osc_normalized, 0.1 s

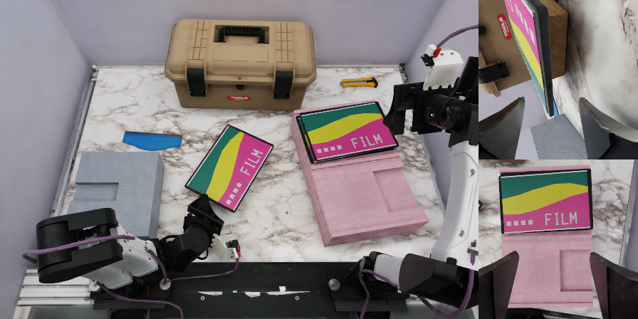R 301 -345 337, 75 12 -65, 15 -99 0, 84. L 201 120 55, 80 -45 -40, -35 19 -92, 59. Camera -156 25 960, 49 0 -87, 0 -100 0

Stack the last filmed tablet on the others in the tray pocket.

[0.000, 0.000, 0.000, 0.000, 0.000, 0.000, -0.96, 0.008, -0.007, 0.000, -0.002, -0.010, -0.009, -0.39]
